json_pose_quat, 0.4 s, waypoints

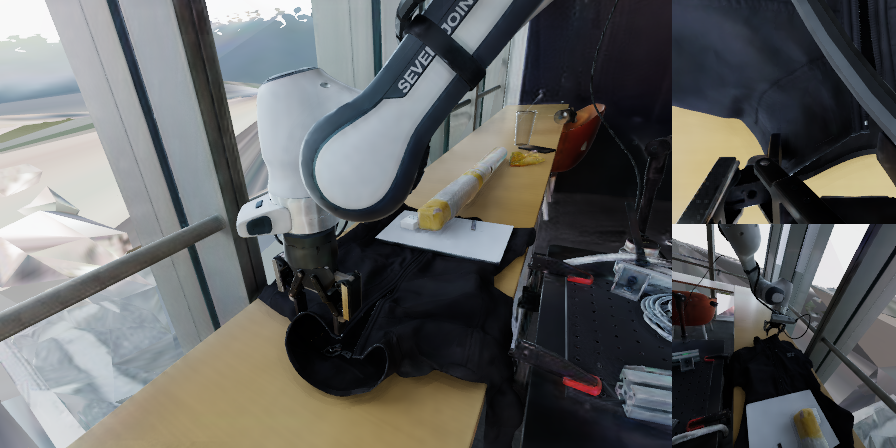R 607 278 83, 1 -1 -100, -100 2 -1, 71. Camera 334 568 427, 55 -72 -42, -81 -57 -9
{"arm": {"position": [0.607, 0.278, 0.083], "rotation": [0.001, -0.701, 0.713, -0.007], "gripper": 0.071}}

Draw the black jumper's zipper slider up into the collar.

{"arm": {"position": [0.595, 0.278, 0.155], "rotation": [-0.002, -0.701, 0.713, 0.001], "gripper": 0.088}}
